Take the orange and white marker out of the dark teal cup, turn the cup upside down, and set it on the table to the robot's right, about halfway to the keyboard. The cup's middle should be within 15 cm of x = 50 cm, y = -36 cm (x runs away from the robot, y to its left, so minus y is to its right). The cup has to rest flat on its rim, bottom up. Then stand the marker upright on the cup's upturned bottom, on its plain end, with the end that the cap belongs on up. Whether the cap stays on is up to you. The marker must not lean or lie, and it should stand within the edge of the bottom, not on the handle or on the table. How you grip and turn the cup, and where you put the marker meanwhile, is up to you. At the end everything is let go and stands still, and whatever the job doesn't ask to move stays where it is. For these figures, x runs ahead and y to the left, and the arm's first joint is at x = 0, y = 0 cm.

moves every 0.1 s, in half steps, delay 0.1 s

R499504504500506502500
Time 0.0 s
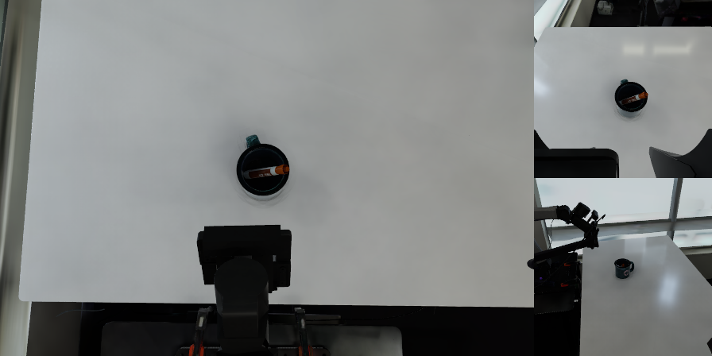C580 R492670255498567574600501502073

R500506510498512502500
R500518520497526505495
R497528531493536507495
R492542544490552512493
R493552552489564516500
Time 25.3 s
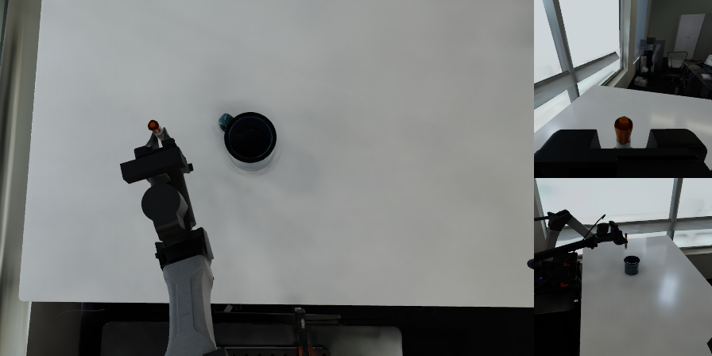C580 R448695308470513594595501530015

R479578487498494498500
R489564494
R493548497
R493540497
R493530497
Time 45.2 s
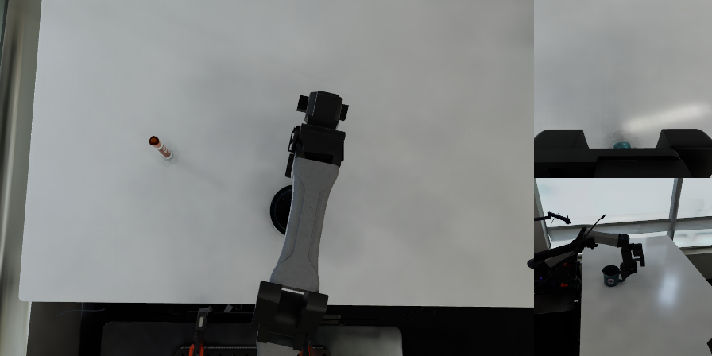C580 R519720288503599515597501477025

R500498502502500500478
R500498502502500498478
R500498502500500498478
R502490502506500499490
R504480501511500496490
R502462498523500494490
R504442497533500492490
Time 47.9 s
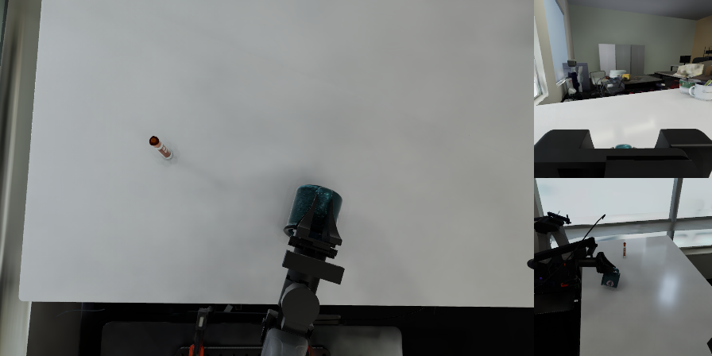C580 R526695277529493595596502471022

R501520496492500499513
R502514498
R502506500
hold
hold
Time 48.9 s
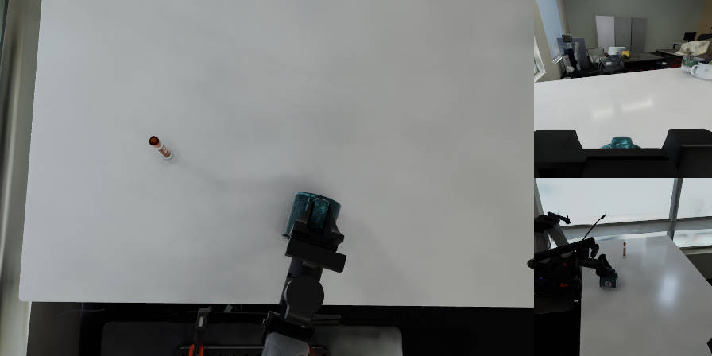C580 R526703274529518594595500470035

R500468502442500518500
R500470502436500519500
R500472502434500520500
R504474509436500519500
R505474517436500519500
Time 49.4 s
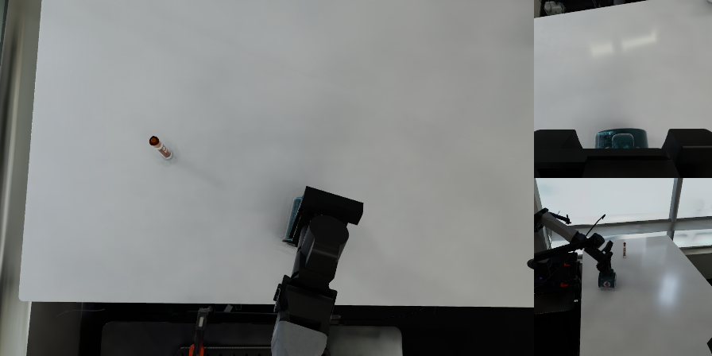C580 R524703268520572567596501470035

R508476521440500517500
R508476525446500516500
R509476529457500512500
R510478531467502508500
R509480529480502503500
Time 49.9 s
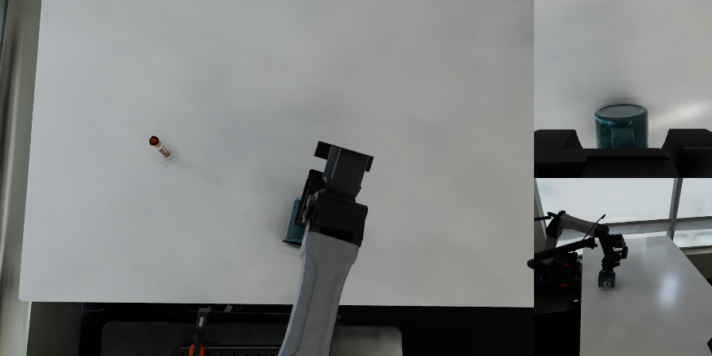C580 R523703265505598519595501470035

R509484527490502502500
R508484523
R508484523506502497500
R507486519508500497500
R505486515508500497500
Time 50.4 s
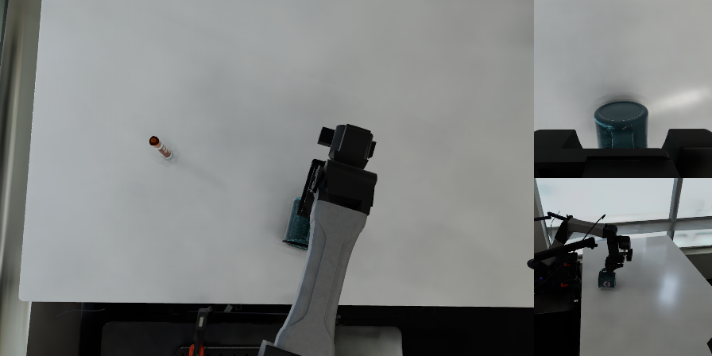C580 R524702266502600509595501470035

R505488515506500497500
R505488515506502497500
R504490513506502497500
R503496506
hold
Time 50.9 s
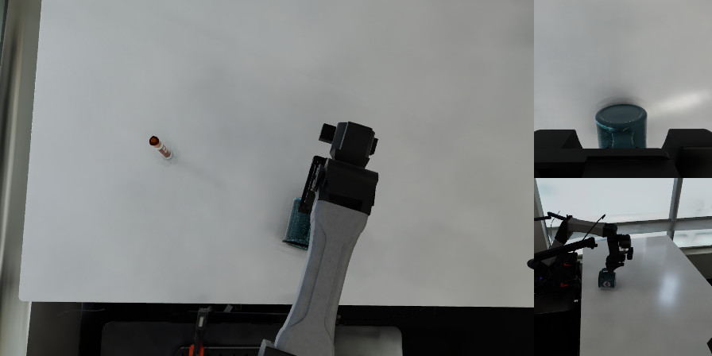C580 R524701268503599511595501470035

hold
R500498502502500500464
R500498502502500500464
R500498502502500500477
R500498502500500498477
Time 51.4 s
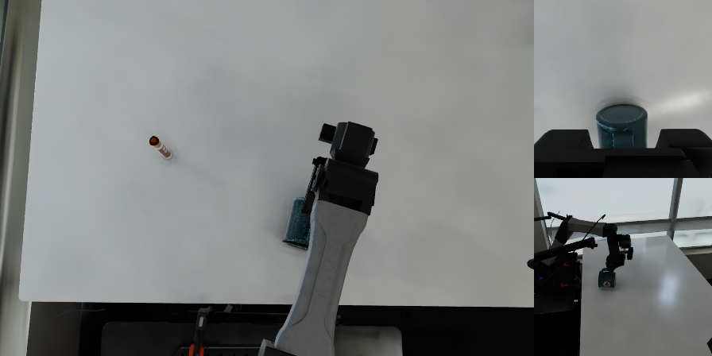C580 R524701268502599512595501470023

R500498502500500498477
R505488503504502497490
R511480504506502497490
R518456511515504493490
R527434516523504492490
R550424528538508485490
R567414535551510479490
R581414534562514473490
R585418522562514473490
R588430517562516471490
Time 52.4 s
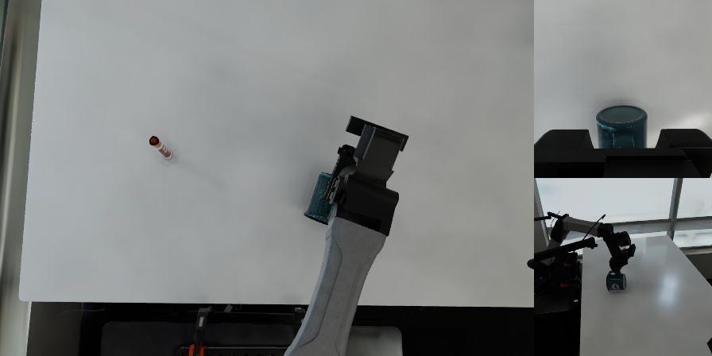C580 R537696278514591538593501463023

R591442519562516471490
R591450519560514469490
R591452520559514467490
R589452523559512465490
R585450523559512465490
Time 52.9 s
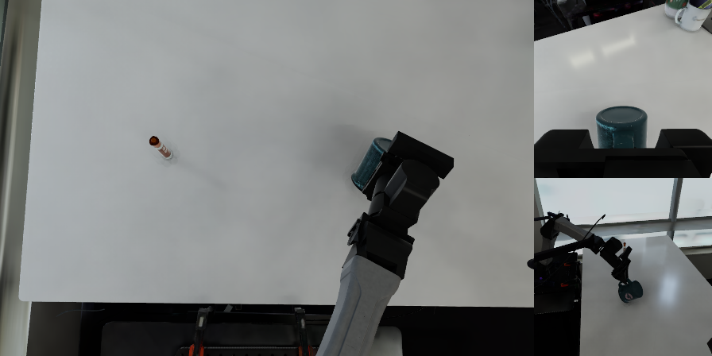C580 R559696288537562569588501452023

R567460511553510468490
R551472503549508469490
R519500480540506475490
R491526463531504480490
R473546450520502486490
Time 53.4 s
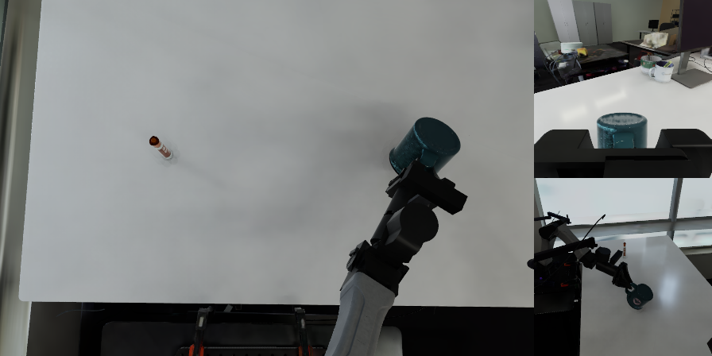C580 R573693291553520582584500446023

R468546447516500489490
R469536453513500492490
R472538456506500497490
R475546460500500500506
R475558460
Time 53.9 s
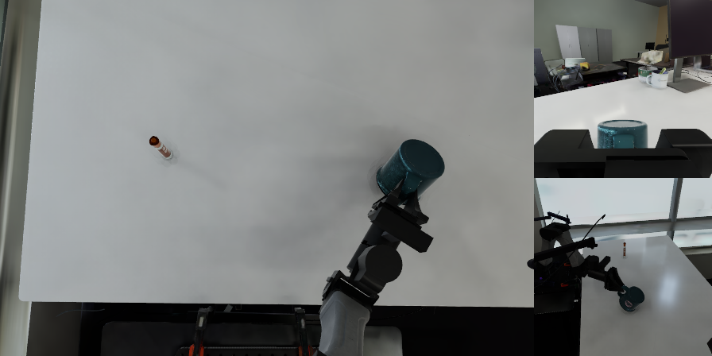C580 R567699282554505584584500446023

R475566462493500505508
R475574464489500508500
R478580465487500508500
R478586465487500508500
R478586467485500509500
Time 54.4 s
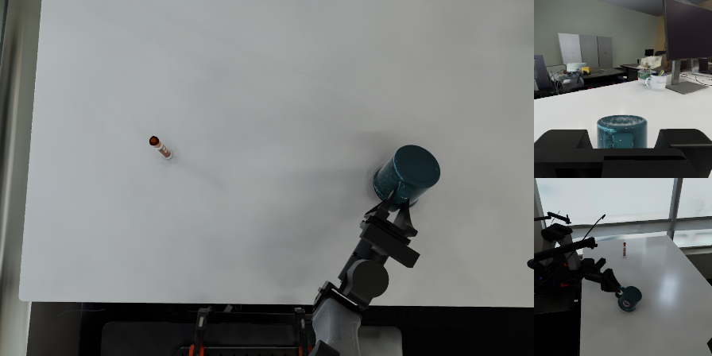C580 R565703278554500584584500446024

R481578471485500509500
R486550478491500506500
R489526486494500503500
R492518487494500503500
R492518487494500503500
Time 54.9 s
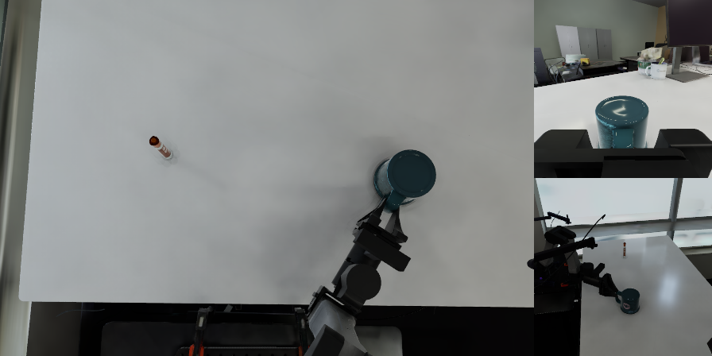C580 R563712276554505584584501446024

R492516487494500503500
R492518487494500503500
R494514489
R494512491
R495512493
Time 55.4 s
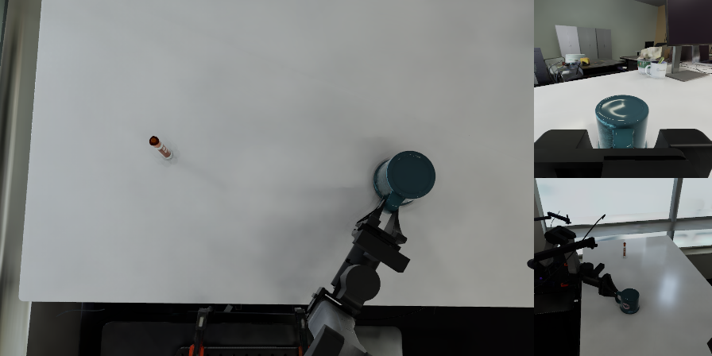C580 R563712275555505584584501445024

R495512493
R495512493
R497512494
R497512494
R497510496
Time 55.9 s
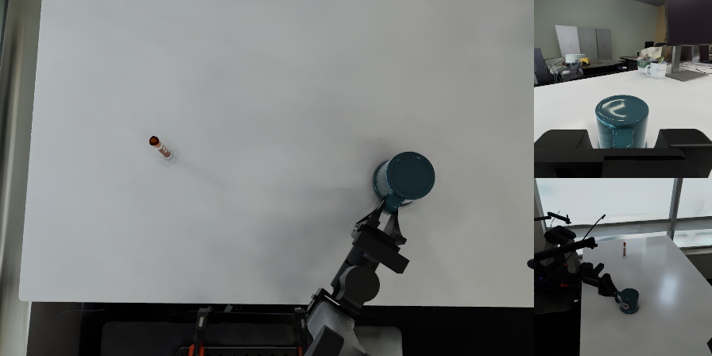C580 R562712275555505584584501445024

R497510496496500501522
R498510498496500501522
R500498502500500498513
R508476513507500495500
R510476512508500497500
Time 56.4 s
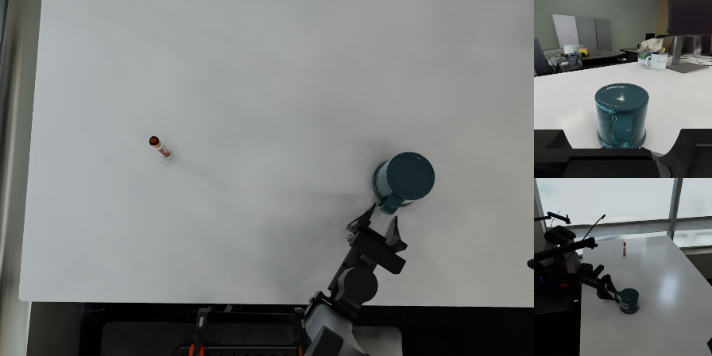C580 R561717272554511583584500445047

R508478513508500497500
R506478513508500497500
R500474502508500497500
R492476489
R478470469
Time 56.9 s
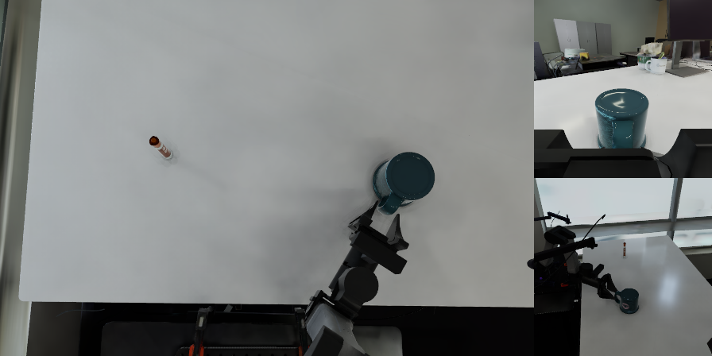C580 R562715273554508583584500445047

R467460451
R460448444
R458448445502498500500
R438460468494490503500
R416470495487482506500
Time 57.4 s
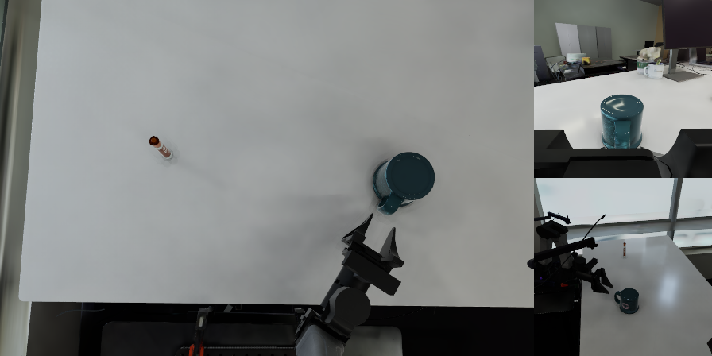C580 R556707265554507584584500445047

R383470529483470507500
R364466548481464507500
R356460558481462505500
R360444569485460505500
R361438565488462502500
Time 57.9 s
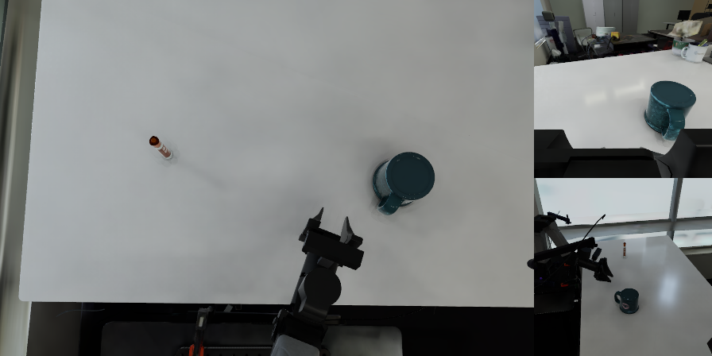C580 R530707271532530590594500467047

R360444559488462502500
R354458546486462500500
R352464538486464500500
R349472531486464498500
R348482525484464499500
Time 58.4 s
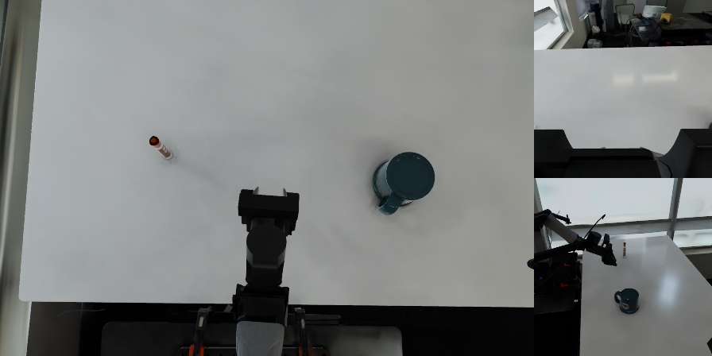C580 R499701282504544590600499495047

R349500519481466497500
R350512512477466498500
R364514510479470498500
R378508511484472499500
R400504510486478498500
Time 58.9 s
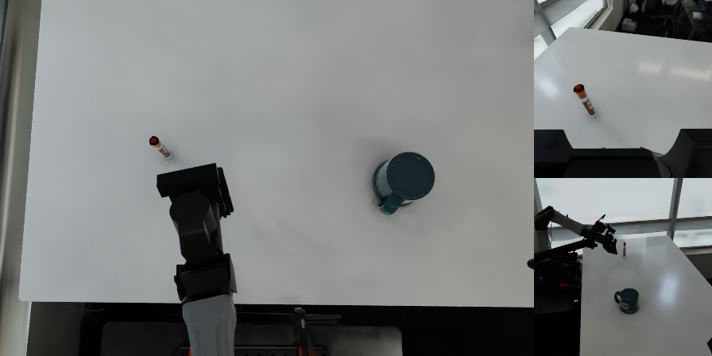C580 R467701285483557580598499522047

R412504507488480500500
R434504504490486500500
R449506501492488501500
R469506497494494501500
R481506497496496501500
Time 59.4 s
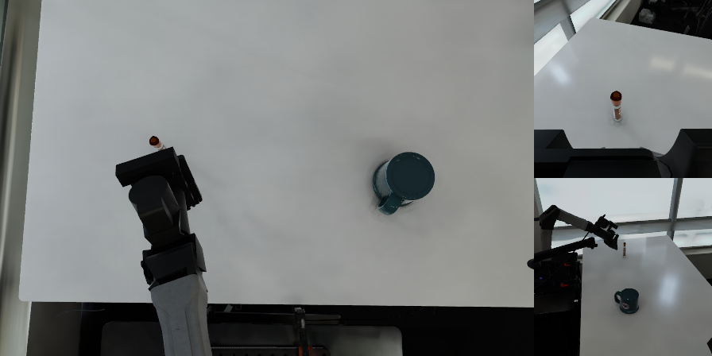C580 R454701287476562575595499532047

R485506495
R487504496
R487504496
R487504496
R489504496
R493504497
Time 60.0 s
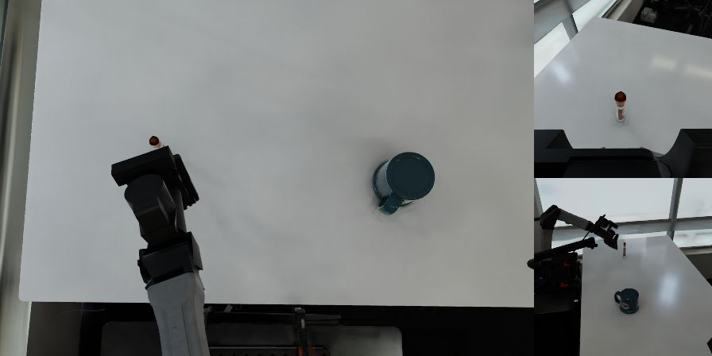C580 R452702287475563574594499533047

hold
hold
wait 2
R496506511
R493510519
R487524543
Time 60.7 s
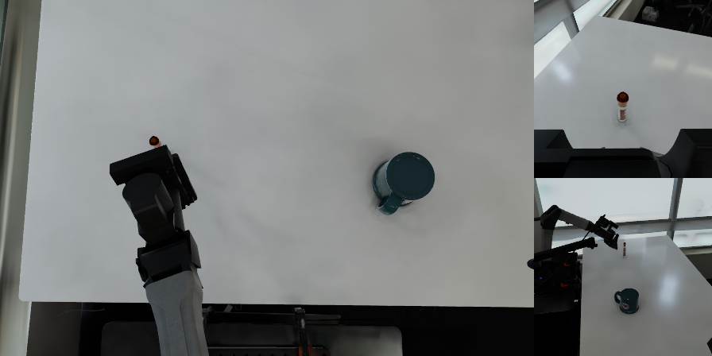C580 R451702288474563573594500533047

R482532558
R479534567
R479528567
R482518560502500502492
R485510555502500502492
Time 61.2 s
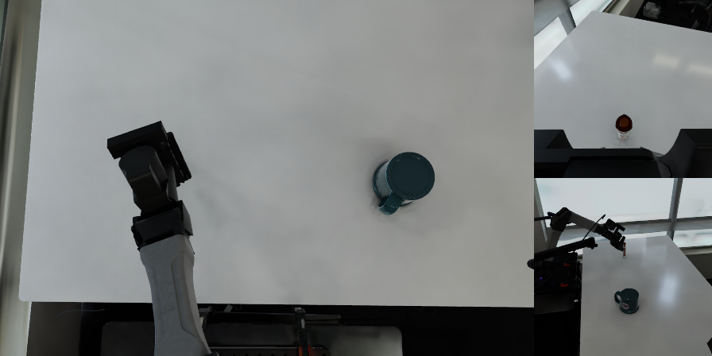C580 R447709299474564572594500534043

R489506543
R493508532
R499508516
R503508508
R505506503
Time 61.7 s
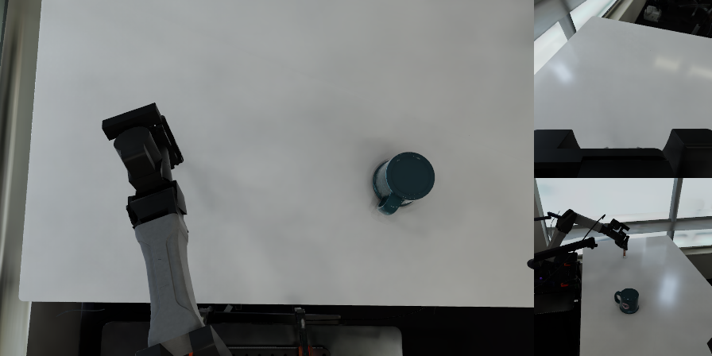C580 R444710307474563573594500534038

R507504503
R506504501
R506506501
R506506501
R506506501
R504504501
hold
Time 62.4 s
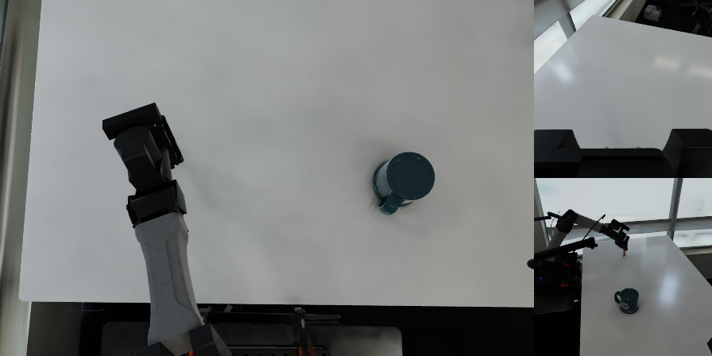C580 R444711307474563573594500534038

hold
R502500500500500500471
R502500500500500500471
R500500500500500500485
R500500498500500500495
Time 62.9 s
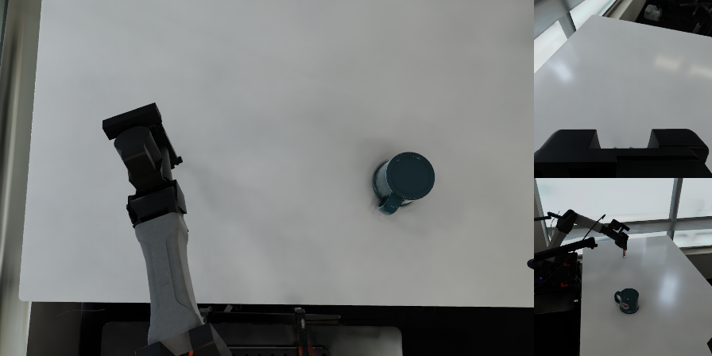C580 R444711307474564573594500534015

R500500500500500500495
R500500500500500500495
R500488500500500500505
R500474500
R518448497502504500500
R534424498504508501500
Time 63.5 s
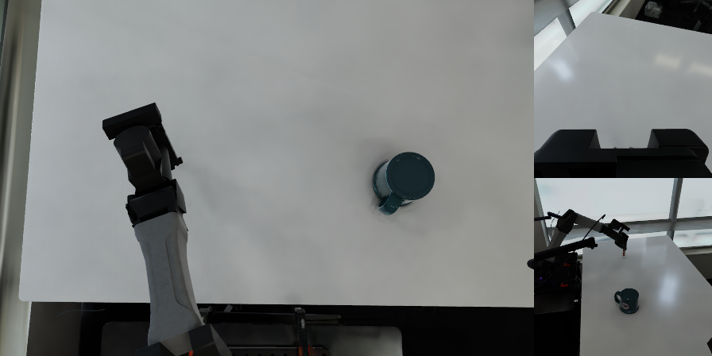C580 R444711306474565571594500534016

R578404492507518503500
R614382488511526504500
R640366485517532503500
R649376472514534502500
R648400462508534501500
